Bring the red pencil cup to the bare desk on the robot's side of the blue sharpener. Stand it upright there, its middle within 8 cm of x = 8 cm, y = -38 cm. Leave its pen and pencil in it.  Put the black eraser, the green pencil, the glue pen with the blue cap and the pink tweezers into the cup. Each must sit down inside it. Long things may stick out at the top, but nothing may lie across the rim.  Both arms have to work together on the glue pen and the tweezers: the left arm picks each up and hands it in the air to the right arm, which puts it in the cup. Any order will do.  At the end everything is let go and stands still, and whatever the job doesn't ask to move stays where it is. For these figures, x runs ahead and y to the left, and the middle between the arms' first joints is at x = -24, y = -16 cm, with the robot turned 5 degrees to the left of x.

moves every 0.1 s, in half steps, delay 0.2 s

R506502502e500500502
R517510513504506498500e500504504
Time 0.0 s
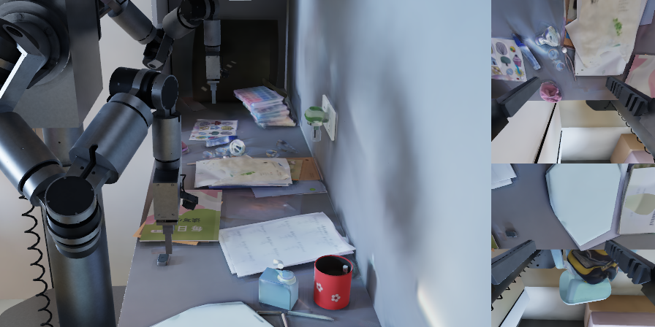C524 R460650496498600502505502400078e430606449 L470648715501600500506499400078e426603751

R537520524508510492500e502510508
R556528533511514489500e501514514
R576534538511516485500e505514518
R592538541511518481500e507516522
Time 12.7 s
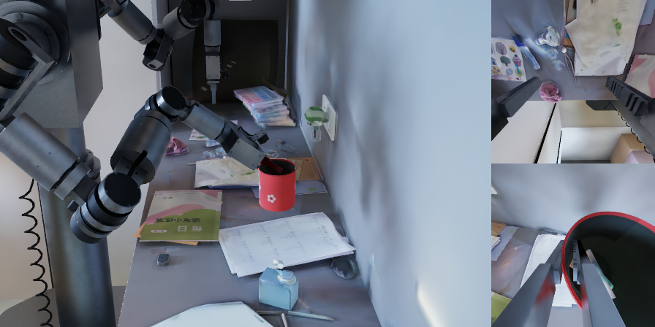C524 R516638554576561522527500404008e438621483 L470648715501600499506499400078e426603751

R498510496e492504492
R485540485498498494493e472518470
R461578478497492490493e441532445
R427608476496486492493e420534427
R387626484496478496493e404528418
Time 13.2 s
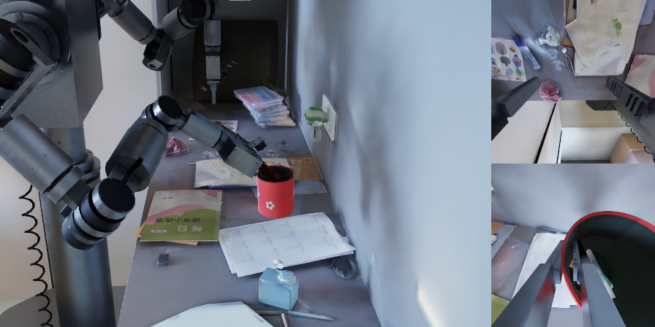C524 R513644552578559522528499404008e434623479 L470648715501600499506499400078e426603751

R352630496496470502493e398518418
R339612505500466508493e408506429
R347590507501470510493e423496442
R397554506500482508493e454496467
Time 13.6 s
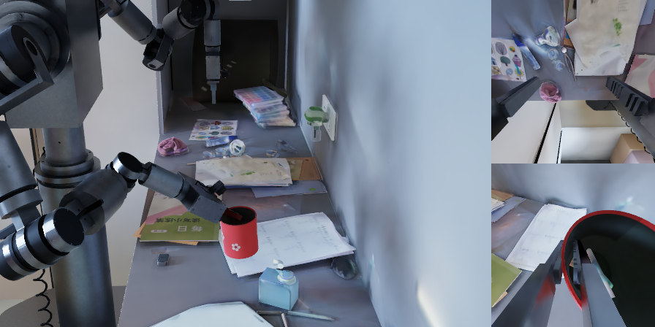C524 R483673551572559538548498412008e414628463 L470648715501600499506499400078e426603751

R458520502500492504493e483498487
R492504500
hold
hold
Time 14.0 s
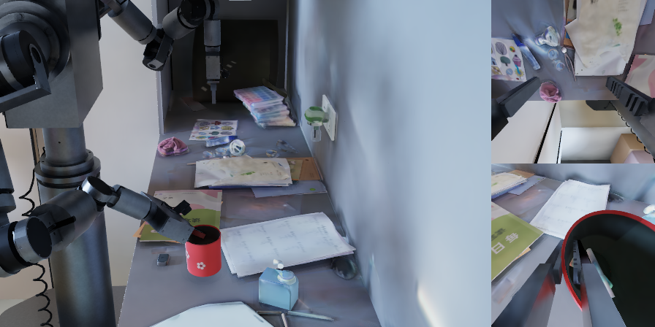C524 R470680551566561544555501416008e406628457 L470648715501600499506499400078e426603751

hold
R500512500
R500524500
R500528500
R500526500
R500526500
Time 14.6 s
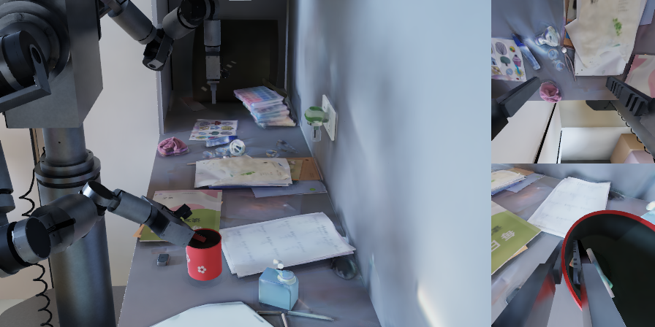C524 R471683551566561544555500416008e405628457 L470648715501600499506499400078e426603751

R500520500
R500512502
R500506502
hold
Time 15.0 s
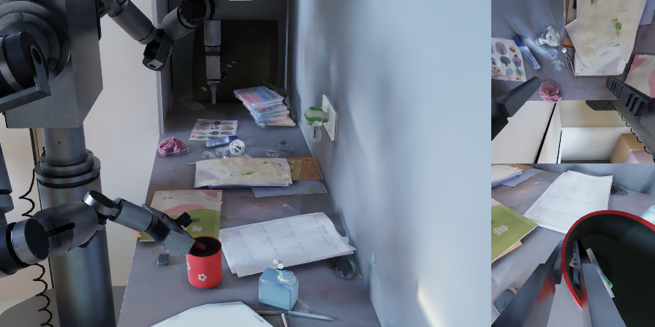C524 R471688551566561544555500416008e404629458 L470648715501600499506499400078e426603751

R500500500500500500519
R500500500500500500519
R500500500500500500508
hold
